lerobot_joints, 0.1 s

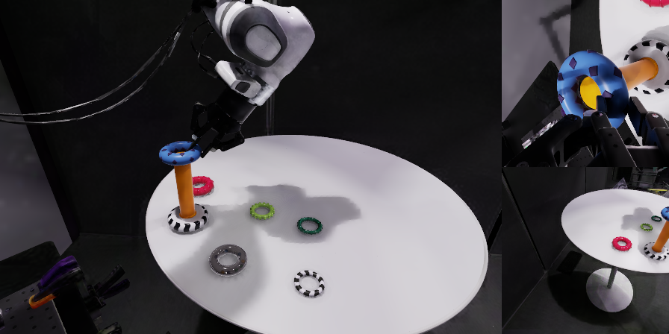R joints -9 24 3 -101 22 90 121, 507 43 208, -48 43 -76, 55 -53 -65, 29. Camera 178 -483 491, 60 64 -48, 73 -69 -1
{"j1.pos": -9.2, "j2.pos": 24.1, "j3.pos": 2.8, "j4.pos": -100.6, "j5.pos": 21.9, "j6.pos": 90.1, "j7.pos": 121.1, "grip.pos": 33}

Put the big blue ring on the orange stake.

{"j1.pos": -9.2, "j2.pos": 27.1, "j3.pos": 3.0, "j4.pos": -100.7, "j5.pos": 21.9, "j6.pos": 93.1, "j7.pos": 119.1, "grip.pos": 16}
